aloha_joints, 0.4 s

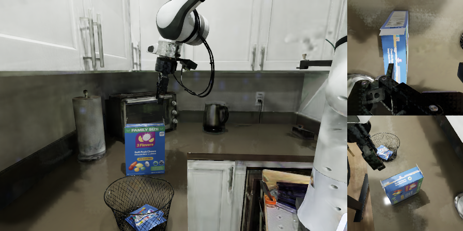R joints -18 -3 -1 -129 9 136 -53, 535 -156 324, 18 4 -98, -49 87 -6, 88. Camera 204 519 447, 36 -90 -23, -93 -37 0
[-0.308, -0.061, -0.013, -2.258, 0.153, 2.370, -0.929, 1.00]

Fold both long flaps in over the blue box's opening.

[-0.298, -0.069, -0.018, -2.269, 0.137, 2.386, -0.908, 1.00]
